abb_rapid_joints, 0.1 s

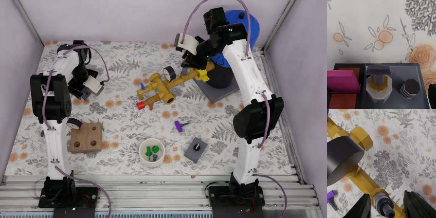R joints 16 115 126 -73 -26 -57, 430 -109 269, 28 53 -80, 96 -24 18, 32. L joints -1 135 112 -66 -3 115, 457 308 30, 1 5 -100, -90 43 1, 92. Camera -161 4 956, 49 -4 -87, -1 -100 4
T_ROB_R: MoveAbsJ [16.3,115.1,125.9,-73.3,-25.7,-57.4], vmax, fine, tool0;
T_ROB_R: g_MoveTo 31.9;
T_ROB_L: MoveAbsJ [-0.8,135.4,112.3,-66.2,-2.8,115.2], vmax, fine, tool0;
T_ROB_L: g_MoveTo 91.8;

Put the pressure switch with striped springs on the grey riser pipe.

T_ROB_R: MoveAbsJ [15.3,119.3,126.5,-76.3,-27.5,-58.0], vmax, fine, tool0;
T_ROB_L: MoveAbsJ [-0.7,134.7,111.7,-65.9,-2.4,115.2], vmax, fine, tool0;
T_ROB_L: g_MoveTo 51.0;
